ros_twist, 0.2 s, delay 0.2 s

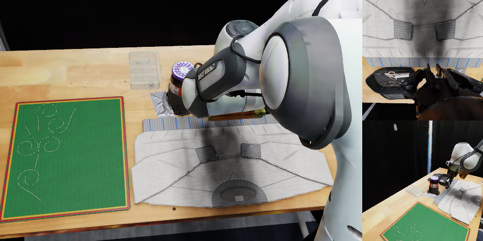R 585 25 47, 13 0 -99, -6 100 -1, 22. Camera -8 214 856, 57 -10 -81, -6 -100 8

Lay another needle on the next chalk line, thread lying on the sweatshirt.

twist: {linear: {x: -0.045, y: 0.110, z: 0.081}, angular: {x: -0.01, y: 0.13, z: -0.06}}
gripper: {position: 0.022}
